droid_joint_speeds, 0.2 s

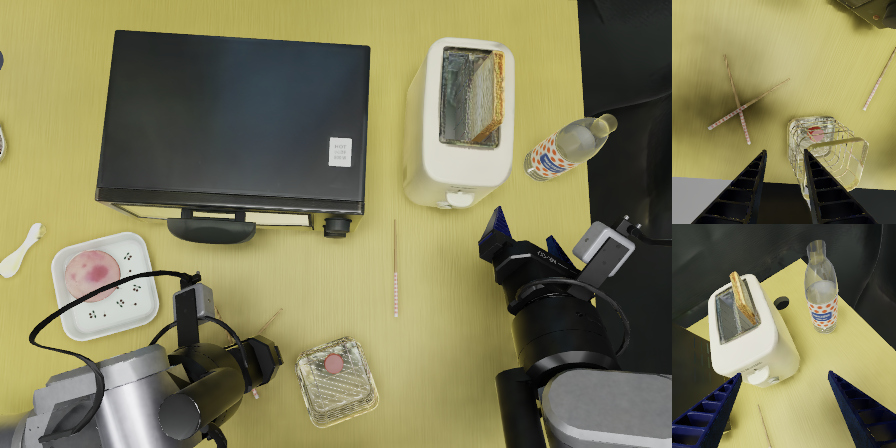R joints -79 -81 101 -144 -10 77 50, 398 -264 219, 78 -14 -61, -38 -87 -30, 85. L joints -28 40 -39 -139 46 102 -4, 230 81 140, 14 -22 -97, 35 -90 26, 39. Camera 300 3 872, 15 -4 -99, 0 -100 4

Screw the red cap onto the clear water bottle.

[0.16, -0.12, 0.14, 0.12, 0.51, -0.19, 0.00, 0.17, -0.44, 0.06, -0.34, 0.12, 0.20, -0.06, -0.56, 0.63]
